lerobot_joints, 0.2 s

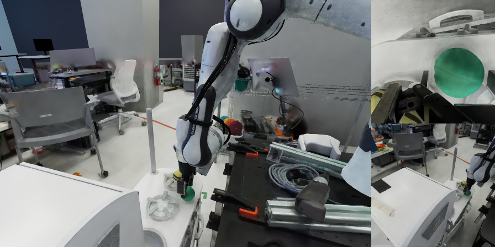R joints -11 69 -1 -105 -1 175 -9, 522 -97 43, 1 0 -100, 0 100 0, 76. Camera 281 512 627, 35 -86 -38, -93 -38 0
{"j1.pos": -10.6, "j2.pos": 69.3, "j3.pos": -0.5, "j4.pos": -105.2, "j5.pos": -1.5, "j6.pos": 175.4, "j7.pos": -8.9, "grip.pos": 88}

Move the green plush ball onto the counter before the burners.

{"j1.pos": -10.3, "j2.pos": 58.0, "j3.pos": -0.6, "j4.pos": -114.8, "j5.pos": -1.5, "j6.pos": 173.1, "j7.pos": -8.8, "grip.pos": 100}
